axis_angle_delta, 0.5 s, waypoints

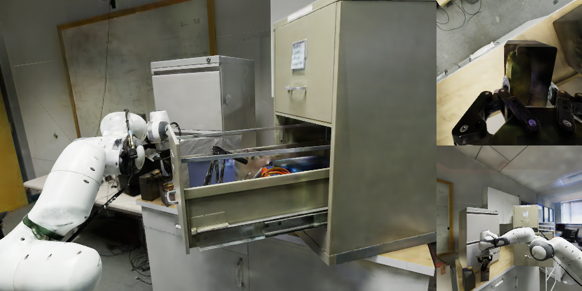R 723 311 115, 11 -5 -99, 45 89 0, 58. Camera -181 -571 569, 81 54 -23, 54 -84 -6

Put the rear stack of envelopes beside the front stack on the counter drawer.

position: -0.6 0.0 -1.0; rotation: -0.21 0.27 0.94 0.5; gripper: 2.0
